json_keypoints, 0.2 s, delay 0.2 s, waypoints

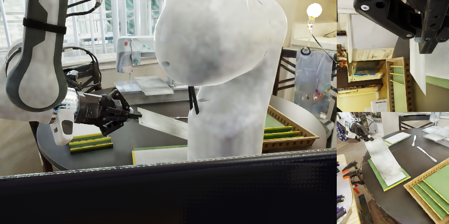R 353 115 149, 35 -89 -30, 5 34 -94, 1. Camera -407 143 433, 93 -14 -34, -15 -99 0
{"arm": {"points": [311.5, 221.9, 185.3, 352.6, 111.6, 159.3, 353.7, 118.8, 139.4]}}

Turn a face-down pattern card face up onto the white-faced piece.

{"arm": {"points": [318.5, 228.2, 169.2, 361.2, 119.1, 141.1, 361.4, 126.0, 122.0]}}
